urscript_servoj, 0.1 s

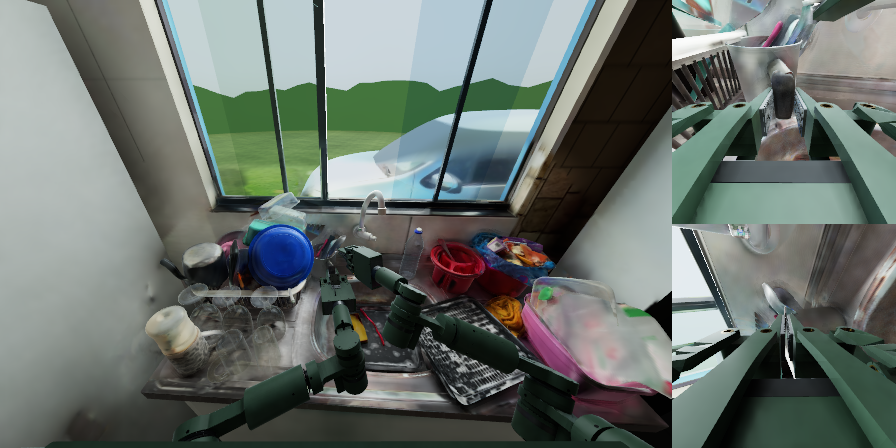R joints 142 -92 23 83 -5 -57 -31, 694 -21 148, 84 41 -36, -34 -11 -93, 2. L joints -104 -125 152 -55 71 76 -82, 668 16 69, 93 11 -34, 12 -99 0, 23. Torso joints 172. Base. Camera 104 0 631, 85 0 -53, 0 -100 0
servoj([2.4804, -1.6001, 0.3969, 1.4536, -0.0810, -0.9945, -0.5496]) # right
rq_move(248) # right
servoj([-1.8200, -2.1868, 2.6496, -0.9672, 1.2403, 1.3286, -1.4250]) # left
rq_move(186) # left
set_torso([0.172])
set_base([0.000, 0.000, 0.0000])

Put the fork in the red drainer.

rq_move(255) # right
rq_move(199) # left
set_base([0.000, 0.000, 0.0001])
